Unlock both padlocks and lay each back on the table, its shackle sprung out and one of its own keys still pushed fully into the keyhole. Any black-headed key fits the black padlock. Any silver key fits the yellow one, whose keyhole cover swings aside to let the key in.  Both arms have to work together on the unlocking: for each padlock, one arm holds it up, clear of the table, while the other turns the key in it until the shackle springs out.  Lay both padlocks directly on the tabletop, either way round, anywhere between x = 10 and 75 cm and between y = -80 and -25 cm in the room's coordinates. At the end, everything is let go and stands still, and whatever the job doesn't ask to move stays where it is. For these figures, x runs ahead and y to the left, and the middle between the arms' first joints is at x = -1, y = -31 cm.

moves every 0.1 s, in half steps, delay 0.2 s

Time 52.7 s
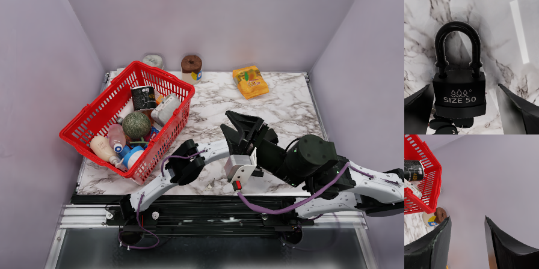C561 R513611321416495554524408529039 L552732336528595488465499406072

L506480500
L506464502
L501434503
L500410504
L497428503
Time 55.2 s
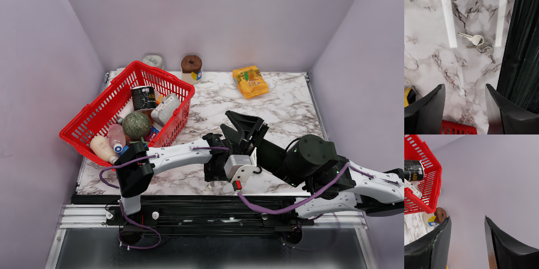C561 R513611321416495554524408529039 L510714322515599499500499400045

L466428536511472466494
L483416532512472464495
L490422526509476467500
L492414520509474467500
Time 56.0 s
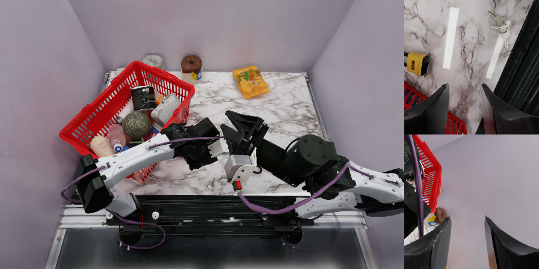C561 R513611321416495554524408529039 L500696328536592515526505404036

L487384506507474466500
L488410502505480472500
L487424499503482475500
L487436499502484479500
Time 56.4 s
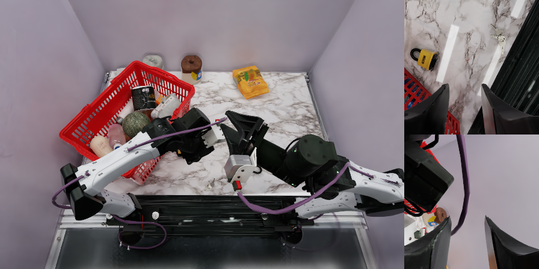C561 R513611321416495554524408529039 L499681330547585523537504407036

L487436501504484480500
L488434502504486478500
L488438502506488479500
L490446505505490481500
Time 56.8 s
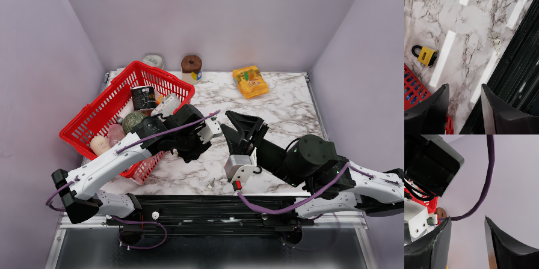C561 R513611321416495554524408529039 L497675329550583525543502410036

L492450503505490483500
L493452506505492483500
L494452504507492483500
L493450506507492483500
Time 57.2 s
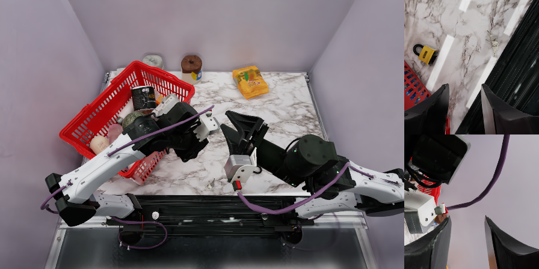C561 R513611321416495554524408529039 L496671328553580528546500411036

L496454505506494485500
L497460507508494486500
L497468507507494488500
L497472507506496490500
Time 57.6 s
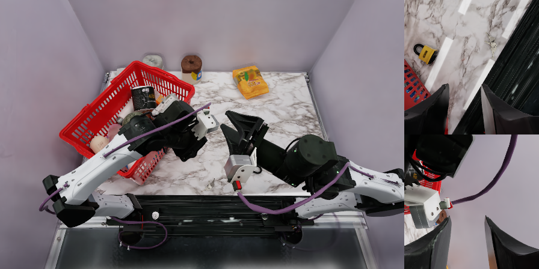C561 R513611321416495554524408529039 L496668328554579529548499412036

L497472507506496490500
L497472507506496490500
L497474507506496490500
L500478506506498491500
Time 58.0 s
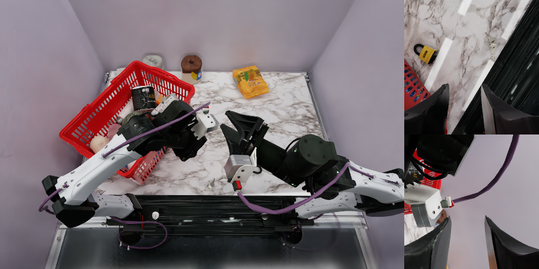C561 R513611321416495554524408529039 L495667328554579529549499413036

L504486506503498493500
L509494506
L509500504
L507500503
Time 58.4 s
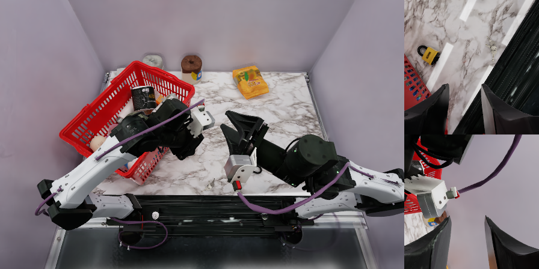C561 R513611321416495554524408529039 L494664328557576532550499413036

L506502502
L504504501
L502504501
L502506501
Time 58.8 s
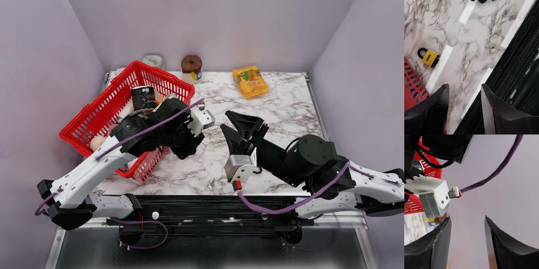C561 R513611321416495554524408529039 L495664329558575533550499414036

L500506500
L500506500
L500506500
L500506500
L500506500
L498504499
L498504499
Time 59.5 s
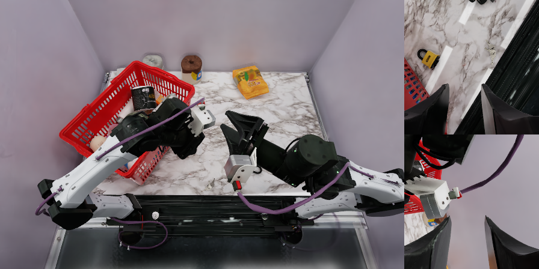C561 R513611321416495554524408529039 L495664329558575532550499413036

L498504499
L498504499
R499510504496502500500 L488476493500494494500
R494518509491504501500 L475448486501488486500
R493526512487506501500 L465422480502482477500
R492526510487506501500 L467424480504486478500
R491540518480510501507 L459416473505484476500
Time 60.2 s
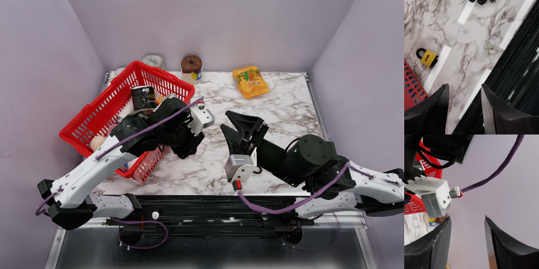C561 R513611321416495554525408530039 L495663329558574533552497415036

R489554523475514503507 L452422468502484477500
R486568531469518503506 L447420464501480477500
R486556525474514500500 L457438472501484481500
R489560528467518506500 L455444472501484481500
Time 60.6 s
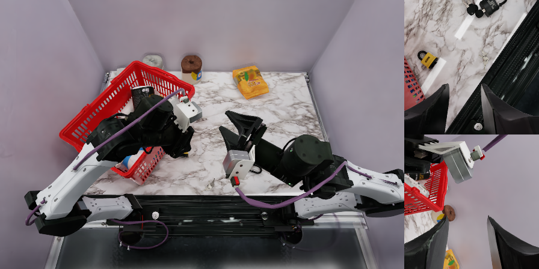C561 R513615322418498557528411536045 L491651326565565540558492419036

R494570532462522509500 L455452473500484483500
R500588539456528513508 L464466482498486488500
R498600542452532513508 L473474487500490494500
R500604543451534515509 L483486493501494498500
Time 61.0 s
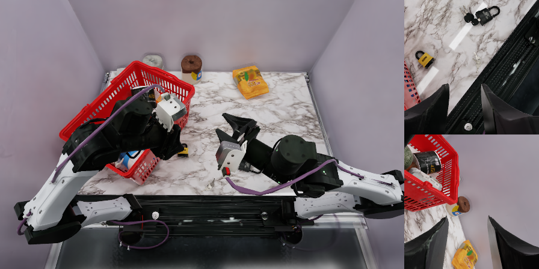C561 R512622326422503563534418546047 L486643322569558544562486422036

R503598542452536518500 L488494497
R503602542456536519506 L489494500
R501604541458536520500 L489494500
R499582534467530517500 L492494499
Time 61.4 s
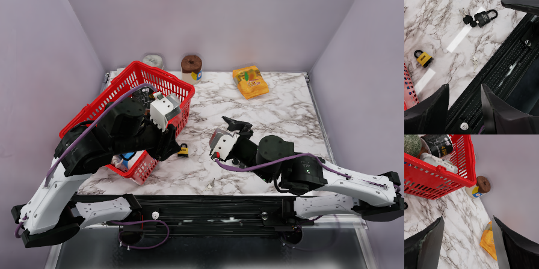C561 R512635332432513572546432556057 L484641321569557545563484424036

R493576534471528519505 L494496500
R491574535473528519505 L496498500
R490576537475528520500
R486586540474528518500
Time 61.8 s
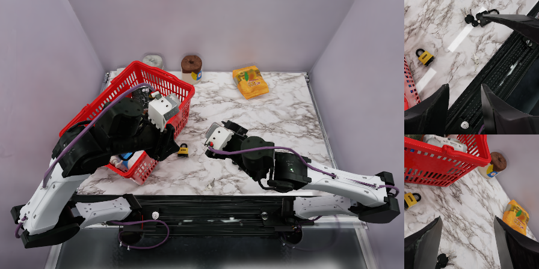C561 R512648336440521577557444560062 L483641321568557546564485424036

R485588539476528518500
R484590541475530520500
R488566532483524517500
R490566531483524517506
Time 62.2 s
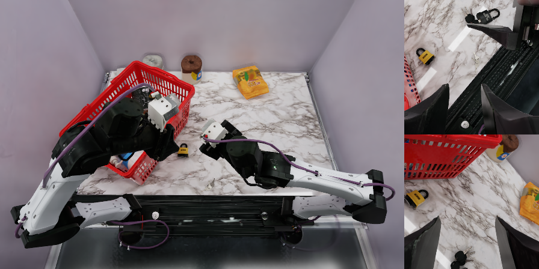C561 R510661341448528581567455559064 L483641321568557546564485425036

R490566531484524519506
R490580537482528519505
R494570532484524513500
R491574529484524513500
